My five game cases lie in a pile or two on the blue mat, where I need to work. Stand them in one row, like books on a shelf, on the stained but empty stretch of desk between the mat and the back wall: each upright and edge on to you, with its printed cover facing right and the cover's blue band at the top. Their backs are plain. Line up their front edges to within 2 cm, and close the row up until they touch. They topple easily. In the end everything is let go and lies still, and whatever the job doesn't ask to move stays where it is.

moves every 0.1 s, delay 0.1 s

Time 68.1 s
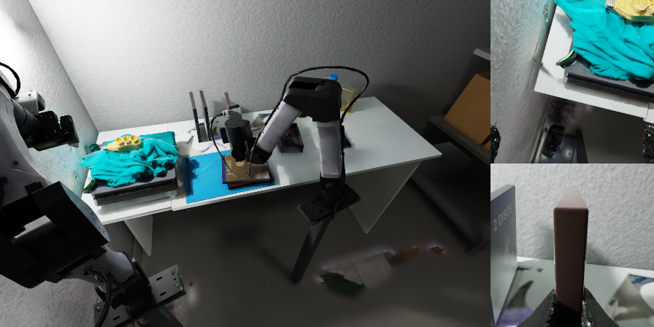C545 R485631438483507598598487517014 L389591349477588542588501548094

R462490531505490516490
R461488527506490516490
R468482516506490516490
R471482513506491515490
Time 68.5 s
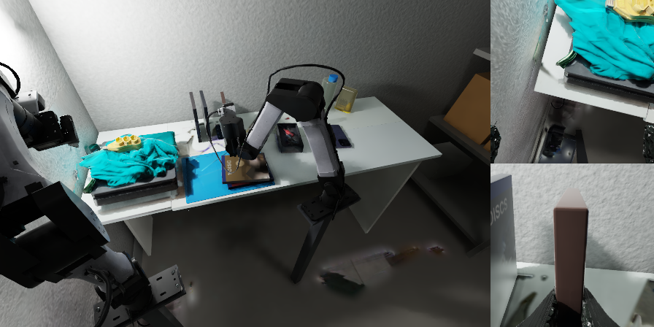C545 R479636449483507598598489518014 L389591349477588542588501548094

R473485511506491513490
R472488512505491513490
R475489511505491511490
R477490508504491510490
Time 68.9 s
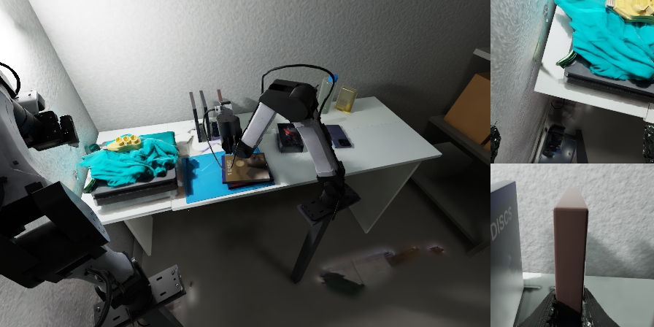C545 R475636454482505598598493518014 L389591349477588542588501548094

R478493504504491509490
R479495501504491509490
R480497499504492508490
R481500499503492507490
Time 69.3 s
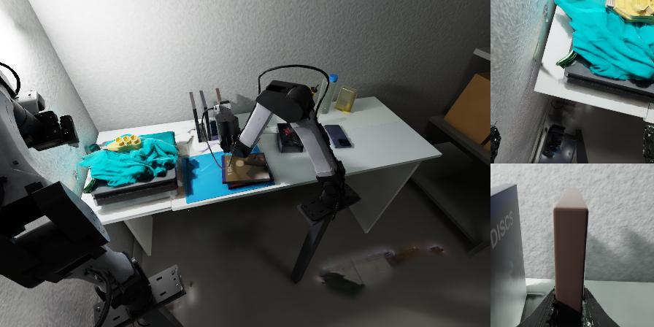C545 R473637456482503598598496518014 L389591349477588542588501548094

R481501498503492506490
R483500498502492505490
R484500497502492505490
R485500497502492504490
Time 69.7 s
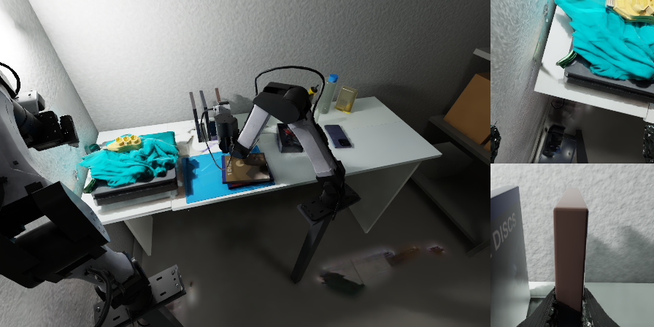C545 R472637456482502598598498518014 L389591349477588542588501548094

R485499497502492504490
R485499497502492504490
R485499496502492504490
R485499496501492503490
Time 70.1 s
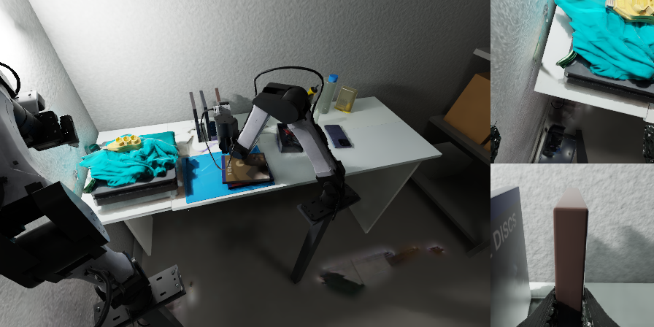C545 R472638456482501598598499518014 L389591349477588542588501548094

R488498497501493502490
R490498498501494501490
R494498499501496501490
R497498499
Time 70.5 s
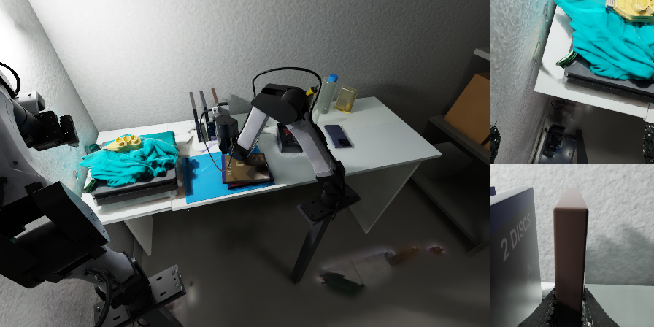C545 R469638456476500597597500524014 L389591349477588542588501548094

R499498500
R501498500
R502497500
R502498500
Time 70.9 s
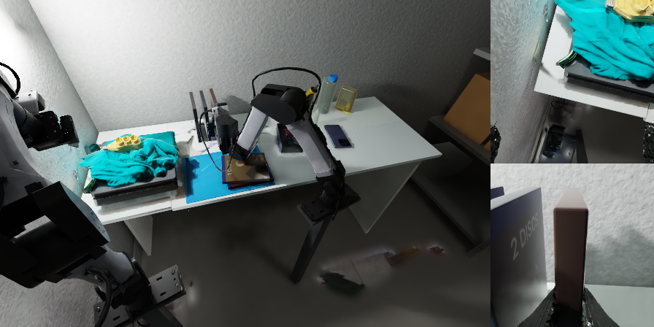C545 R468638456474500597597500526014 L389591349477588542588501548094

R502498500
R502498501
R502498501
R502498500
R502498500
R502498500
R502498501
R502498500
R501498500
R501498500
R502498495
R503498491
R504498492
R504498493
R503498494
R503498495
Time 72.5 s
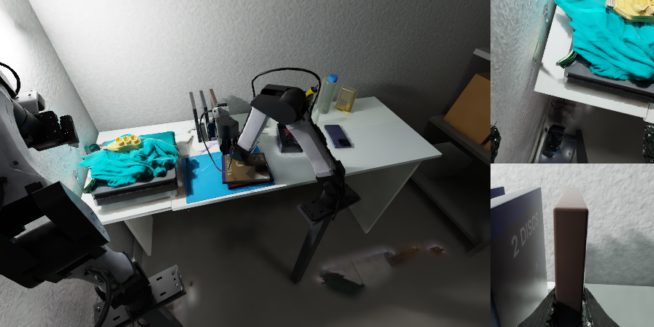C545 R469638455474500597597501526014 L389591349477588542588501548094

R502501495
R502503497
R501503499499501500525
R501503500499501500525
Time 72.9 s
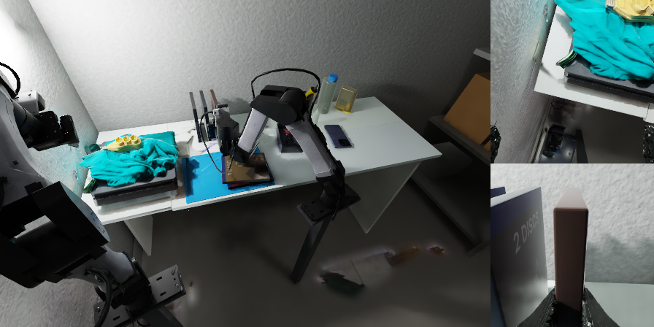C545 R469638454474499597597501526015 L389591349477588542588501548094

R501503500499500499520
R500503500
R500503500
R500502500
R501501493
R501499486
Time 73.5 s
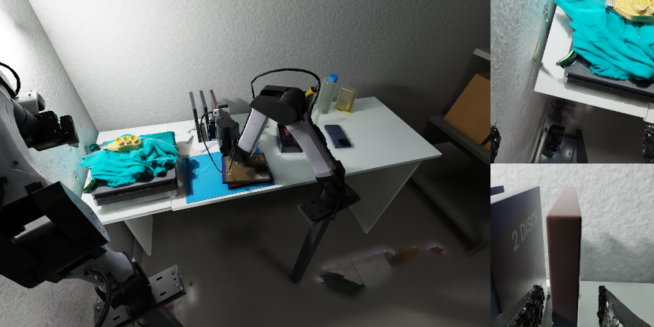C545 R470639454475499597597501525037 L389591349477588542588501548094

R504496476
R506488470
R510480464501502503500
R512476462502502505500
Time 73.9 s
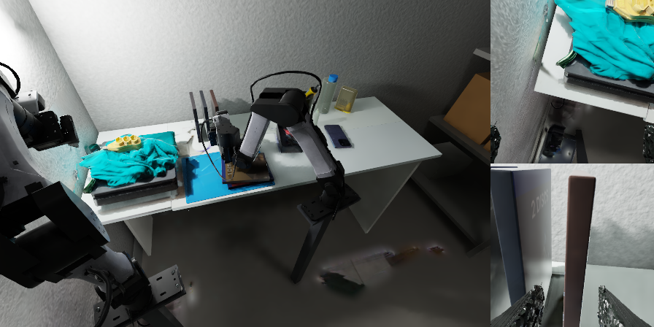C545 R470641445472503596596497528037 L389591349477588542588501548094

R511479472502503505500
R517481475495503504500
R523481475489504502500
R524483474486504500500
